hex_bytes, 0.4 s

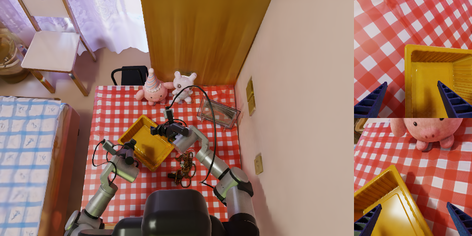R -94 1240 470, -49 67 56, 87 35 34, 103. L -268 1242 347, -19 80 56, 59 -36 72, 82. Camera 1334, -1 93 38, 100 1 0

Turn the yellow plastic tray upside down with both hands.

8008008008008008000007BA7A594B7FC7EE80BA8D
